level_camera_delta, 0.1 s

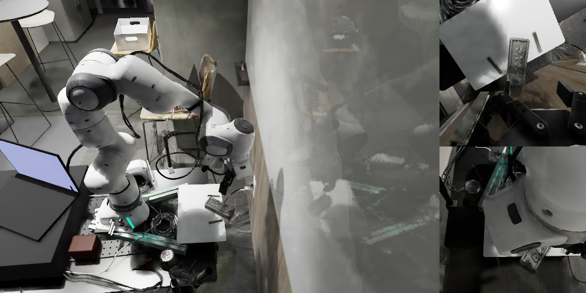R 30 895 712, -14 99 8, 40 -2 92, 74. Camera 1103, 0 69 73, 100 0 0

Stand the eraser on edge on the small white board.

R494564485506510525503
